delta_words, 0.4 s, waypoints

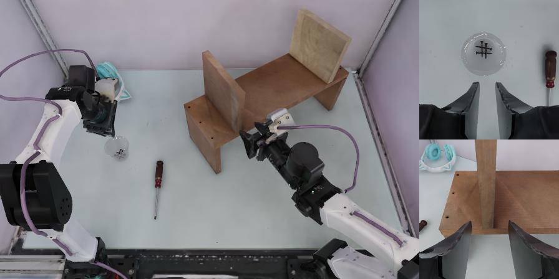R 90 699 479, -52 -2 85, 85 -2 52, 45. L -319 795 543, 10 90 42, 98 -1 -20, 19. Camera 949, -2 84 54, 100 2 0

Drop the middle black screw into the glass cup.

R right 4 down 11 near 10 tipnear 2 tipright 1 open 1 L left 1 up 32 near 7 tipaway 2 open 1
